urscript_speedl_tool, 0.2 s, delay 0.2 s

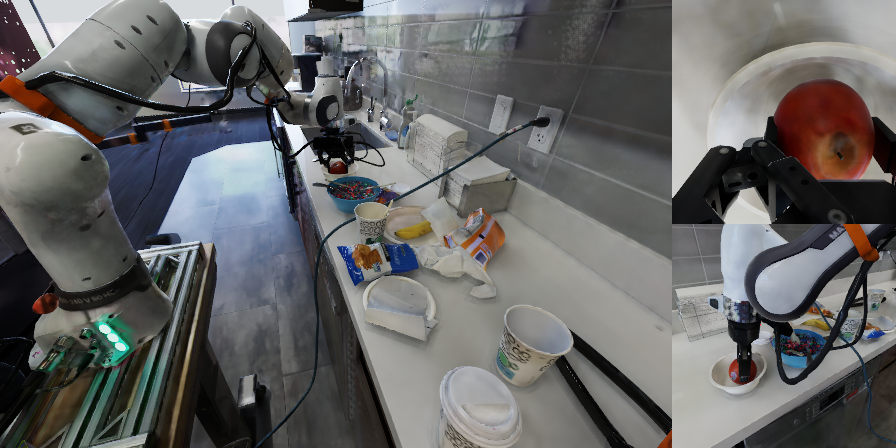R -6 452 1048, 8 99 14, -99 6 14, 66. Camera 496, -2 55 83, 100 3 0

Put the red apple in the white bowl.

speedl(in_tool([0.000, 0.000, 0.000, 0.00, 0.00, 0.00]), a=5)
rq_move(179)
